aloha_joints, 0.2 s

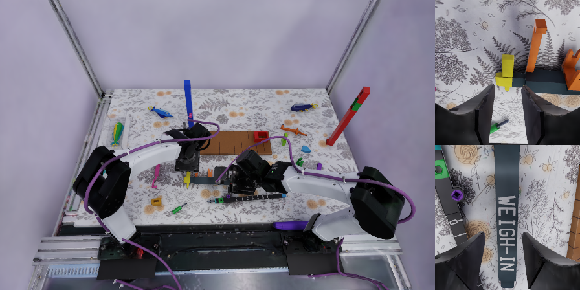R joints 51 78 40 -17 -1 -38, 210 -75 63, 35 45 -82, 93 -9 35, 45. L joints -40 95 64 -43 -16 -35, 264 119 71, 38 3 -92, -4 -100 -5, 32. Camera -199 42 899, 57 -4 -82, -3 -100 2
[-0.702, 1.653, 1.110, -0.753, -0.277, -0.615, 0.37, 0.897, 1.361, 0.695, -0.299, -0.014, -0.670, 0.52]

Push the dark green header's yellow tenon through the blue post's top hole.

[-0.702, 1.653, 1.110, -0.751, -0.277, -0.615, 0.38, 0.915, 1.422, 0.690, -0.207, -0.001, -0.686, 0.52]
